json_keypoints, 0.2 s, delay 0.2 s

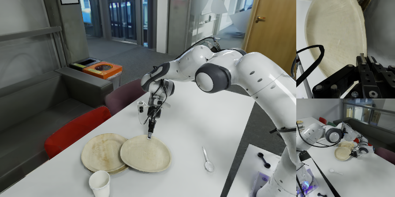R 591 -1 37, -31 71 -64, 42 -50 -76, 5. Camera 131 591 727, 53 -67 -51, -78 -62 0
{"arm": {"points": [628.0, -85.9, 113.5, 585.2, 5.0, 46.7, 596.0, -7.6, 27.5]}}

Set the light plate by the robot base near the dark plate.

{"arm": {"points": [624.7, -84.1, 107.4, 578.4, 9.4, 45.1, 595.0, -9.9, 15.8]}}
